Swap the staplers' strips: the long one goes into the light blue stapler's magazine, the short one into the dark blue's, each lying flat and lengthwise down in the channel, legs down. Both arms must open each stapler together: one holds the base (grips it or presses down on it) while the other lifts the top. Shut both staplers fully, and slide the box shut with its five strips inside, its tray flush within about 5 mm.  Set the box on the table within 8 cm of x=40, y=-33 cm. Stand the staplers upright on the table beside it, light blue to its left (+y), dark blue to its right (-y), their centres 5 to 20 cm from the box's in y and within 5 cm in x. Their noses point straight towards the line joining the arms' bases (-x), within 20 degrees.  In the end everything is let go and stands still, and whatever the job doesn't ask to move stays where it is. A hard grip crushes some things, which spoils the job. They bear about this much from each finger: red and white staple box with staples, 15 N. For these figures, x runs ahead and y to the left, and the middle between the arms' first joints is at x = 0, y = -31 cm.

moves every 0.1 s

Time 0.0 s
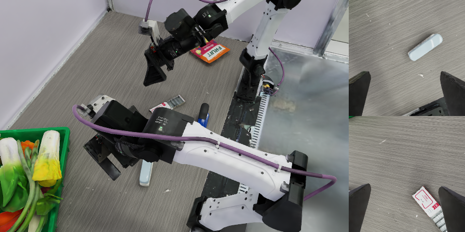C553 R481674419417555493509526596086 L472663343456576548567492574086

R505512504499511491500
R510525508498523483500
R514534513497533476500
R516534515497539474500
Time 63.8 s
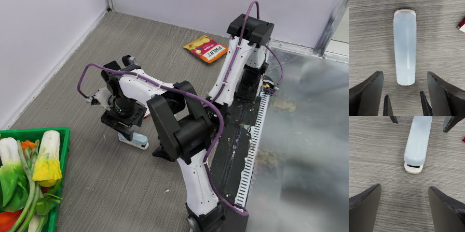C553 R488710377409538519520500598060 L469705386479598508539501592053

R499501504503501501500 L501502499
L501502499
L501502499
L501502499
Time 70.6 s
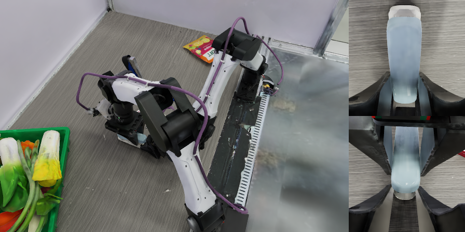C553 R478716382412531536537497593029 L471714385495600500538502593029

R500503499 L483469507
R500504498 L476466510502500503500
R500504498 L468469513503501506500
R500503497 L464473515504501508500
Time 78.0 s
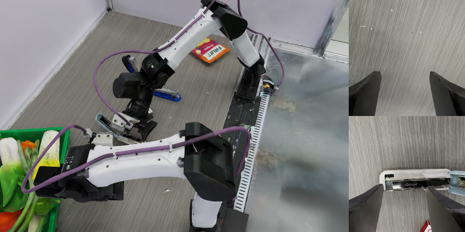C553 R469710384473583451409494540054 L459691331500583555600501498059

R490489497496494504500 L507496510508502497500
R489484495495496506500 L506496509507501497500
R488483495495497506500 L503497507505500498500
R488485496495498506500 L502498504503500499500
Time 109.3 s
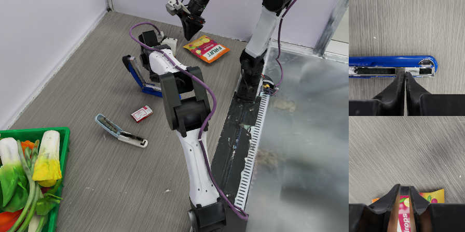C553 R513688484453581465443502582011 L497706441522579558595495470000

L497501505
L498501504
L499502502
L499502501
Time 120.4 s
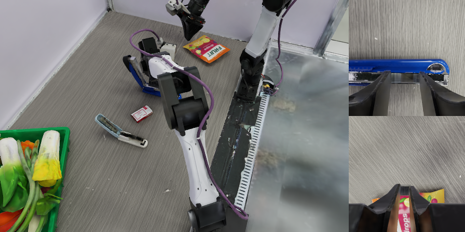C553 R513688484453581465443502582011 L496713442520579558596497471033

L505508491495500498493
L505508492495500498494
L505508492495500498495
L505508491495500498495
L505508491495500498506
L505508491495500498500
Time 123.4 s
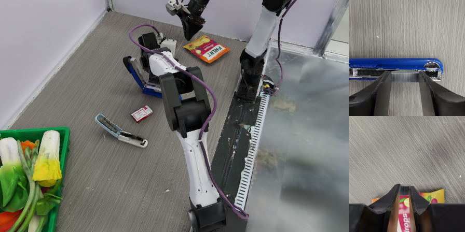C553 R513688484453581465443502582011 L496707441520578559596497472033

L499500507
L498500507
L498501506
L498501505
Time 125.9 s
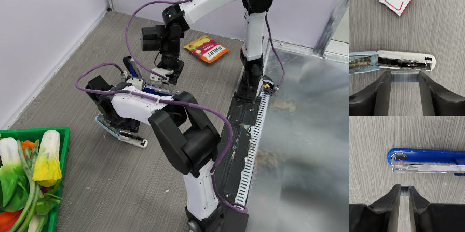C553 R499703435499597475404506529011 L468702387512583554597502476033

R488521497508499501500 L508511469499508499500
R489510505505502503500 L513505484500508499500
R492505505504503503500 L512497493501506499500
R495504505503502502500 L512495494501505499500
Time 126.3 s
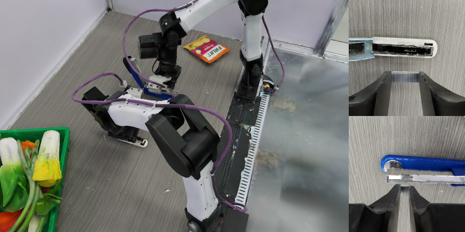C553 R497706434498598478404504528011 L468706382514584553596502472033

R497504504503502501500 L512495494501504498500
R497504504503502500500 L512496494501503498500
R498504503 L511496494500503498500
R499504503 L509497494
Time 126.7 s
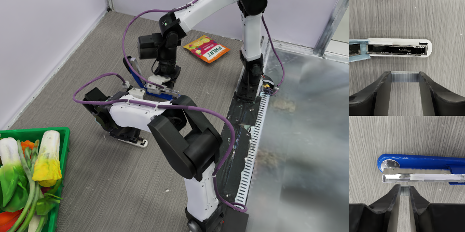C553 R497707435497598481404503529011 L470704381516583553595502469033

R499502501 L505499497
L502500498
L501501499
hold
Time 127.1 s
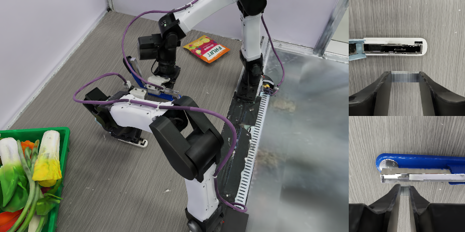C553 R497707436497598481405503530011 L471704381517583553595501468033

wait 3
R501502497
R502504495499501499500
R502504495
R503507496
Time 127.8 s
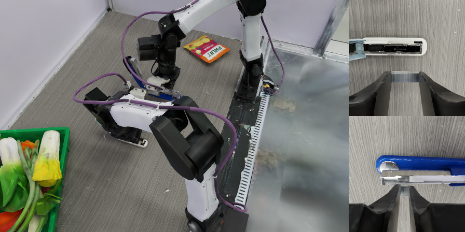C553 R496708435497598481405503531011 L471704381517583553595501468033

R503508496499500497500
R504509497500500497500
R505509497500500496500
R505507497500500497500
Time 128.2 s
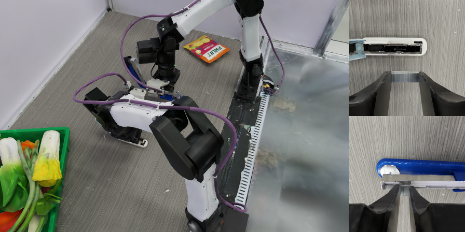C553 R497710435500598482405506531011 L471704381517583553595501468033

R504506498
R504505498
R503505498
R504505498
R504505498
R504505498
R504505498
R504505498
R503504498
R504504498
R503503496
R502503494
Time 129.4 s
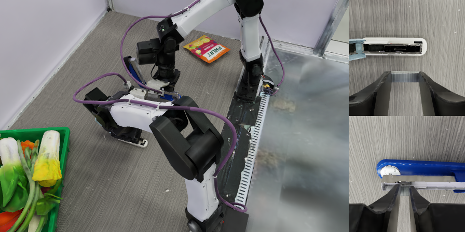C553 R497710435500598483405505532011 L471704381517583553595501468033

R501502492
R501501490
R500500489
R499499488498499498500
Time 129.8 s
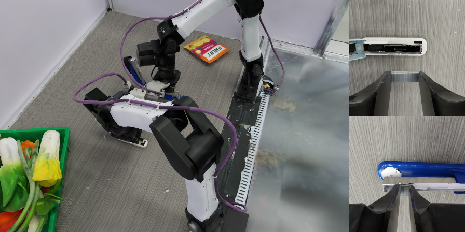C553 R497710434500599484405505532011 L471704381517583553595501468033

R498499490497500498500
R499500492497500498500
R500500493497500499500
R500500493497500499500
R500500493497500499500
R500500493497499499500
R500500493497499499500
R500500494497499499500
R500500494497499499500
R500500494497499499500
R499500492497500499500
R499500491497501499500
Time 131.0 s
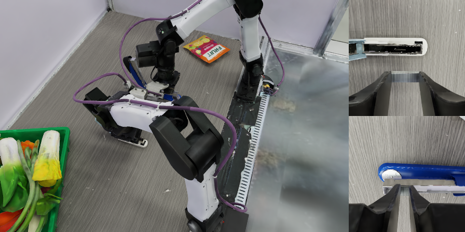C553 R497710433500599484405505532011 L471704381517583553595501468033

R498500489497502499500
R498500489498503499500
R498499491498502499500
R498499493
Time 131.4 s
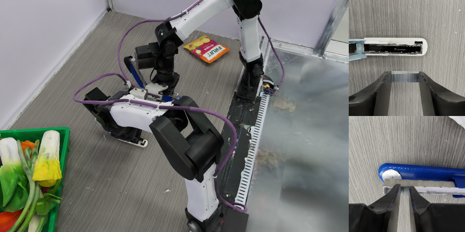C553 R496711431500599484406506534011 L471704381517583553595501468033

R499499495494500501500
R499499496490500503500
R500499497486500504500
R501499497482500506500
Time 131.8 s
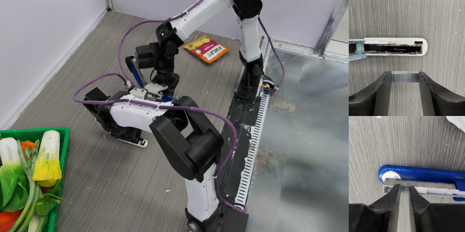C553 R496712430499598478407507535011 L471704381517583553595501468033

R501496498481500506500
R501496499482499507500
R502497499483498506500
R503498500484497507500
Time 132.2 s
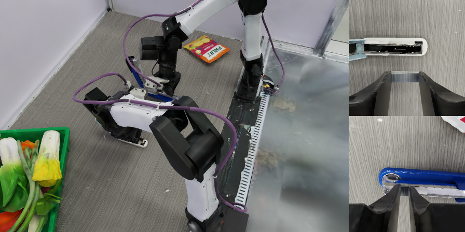C553 R497712431493593463407508537011 L471704381517583553595501468033

R503497501484497507500
R503497502484497508500
R504497503484497508500
R504497504485497508500
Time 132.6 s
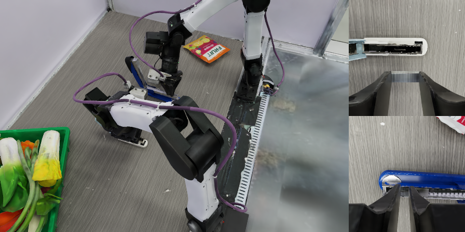C553 R497712431488585449407509537011 L471704381517583553595501468033

R504497503489497506500
R504497503494497504500
R503498502498497503500
R504499502499497502500
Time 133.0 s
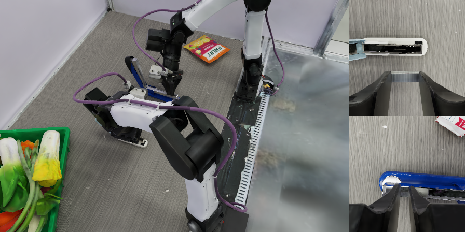C553 R497711431486581443407509535011 L471704381517583553595501468033

R504499503500498502500
R504499503
R504499503
R504499503
R504499504500498502514
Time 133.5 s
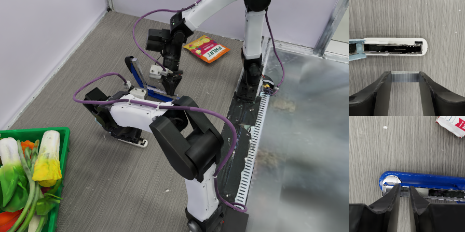C553 R497711431486581443407509535012 L471704381517583553595501468033

R504499504500499502509
R503499504500499502507
R503500506
R503499506
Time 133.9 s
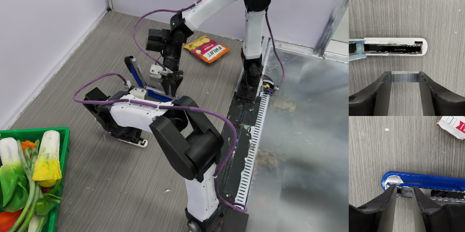C553 R497711431486580442407509534020 L471704381517583553595501468033

R503499506
R500491504501499504500
R498483503500500507500
R495475501499500509500
R492468500499501511500
R492471500499500510500
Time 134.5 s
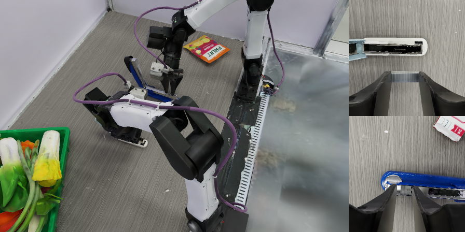C553 R496709431484579441406506534020 L471704381517583553595501468033

R494476501499500508500
R491462505501501507500
R487444507503502507500
R482425510505503509500
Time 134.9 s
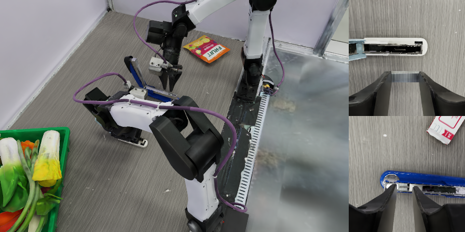C553 R493701431480579442406502535020 L471704381517583553595501468033

R482416513506504510500
R484429517507505507507
R485444520507505503507
R478466523506504500523
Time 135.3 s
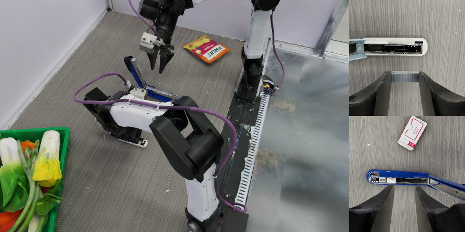C553 R485679432471578445407491536029 L471704381517583553595501468033

R471484524504503498518
R475497524504502497513
R473500524504501498519
R473494522503500501518
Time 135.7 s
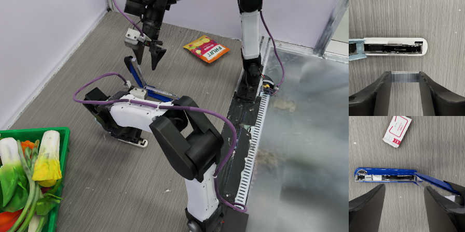C553 R476680436474580446408496539055 L471704381517583553595501468033

R470489521503500504513
R480490518503500504500
R485491516503499503518
R487490514502499503518
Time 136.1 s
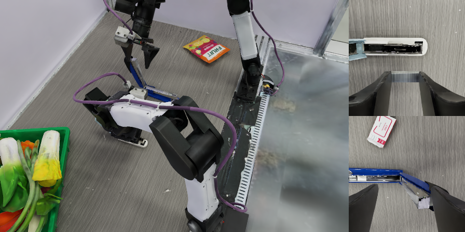C553 R468680439474580447408495539073 L471704381517583553595501468033

R484489515502499504512
R487491515502500503500
R490491514502500502500
R491489512502499503500
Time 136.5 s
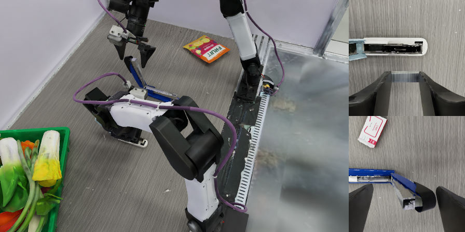C553 R465681441473581447408495539080 L471704381517583553595501468033

R491489512502499503500
R491490513502500503500
R492491513501500503500
R495491512501500503500
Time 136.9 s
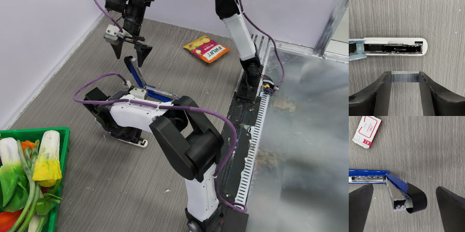C553 R461681442473581447408495539080 L471704381517583553595501468033

R497490511501500503500
R498489509501499503500
R498488508501499504500
R499488508501499504500
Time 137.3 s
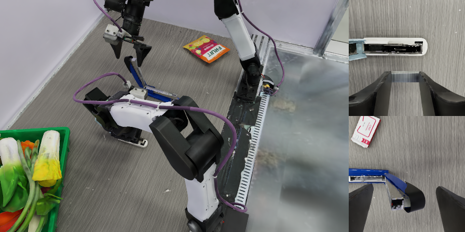C553 R461681442474581447408495539080 L471704381517583553595501468033

R499489508501499503500
R499489508501500503500
R499490505
R501495502
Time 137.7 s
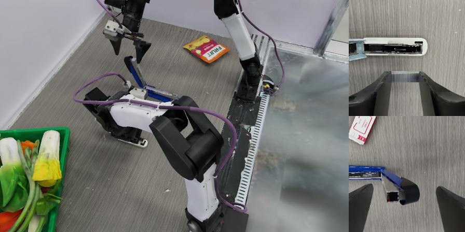C553 R460679444472581448408493539080 L471704381517583553595501468033

R502497500
R501497499
R501497499
R501497499
R501497499
R501497499
R501497499
R501497499
R501497499
R501498499
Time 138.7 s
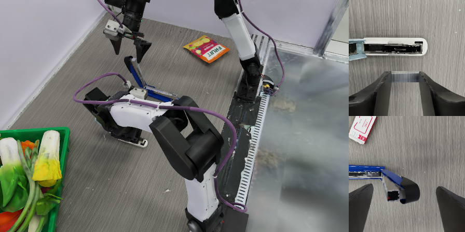C553 R461678444472581448408493538080 L471704381517583553595501468033

hold
hold
R500503500
R500504501
R500503501
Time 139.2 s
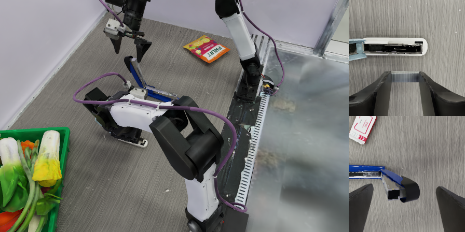C553 R461677444471580448408492538080 L471704381517583553595501468033

R500503500
hold
hold
hold
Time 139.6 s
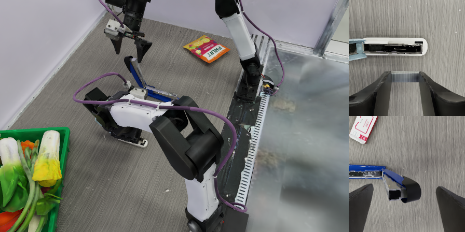C553 R461678444472581448408492538080 L471704381517583553595501468033

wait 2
R498508502498501495494
R497516503496501489494
R497528503496501489488
R497542502496501490491
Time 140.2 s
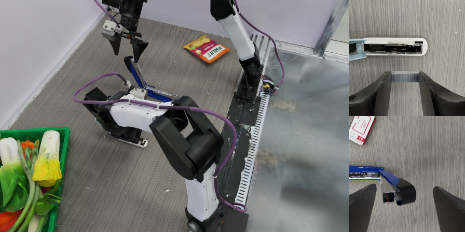C553 R459680445474581448408496539069 L471704381517583553595501468033

R504538501496501491494
R501525500497500495500
R500508498497500498492
R504502496497500499492
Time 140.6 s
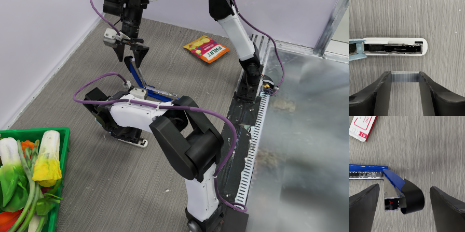C553 R461686445478582447408500539061 L471704381517583553595501468033

R510499494497500498488
R514494493497500498493
R518487490498501500493
R522484488
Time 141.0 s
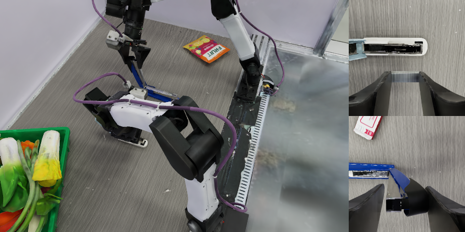C553 R465687444480582447408503540051 L471704381517583553595501468033

R526490486499501504500
R526497483500500507500
R526507482504500514508
R523512483507500520508
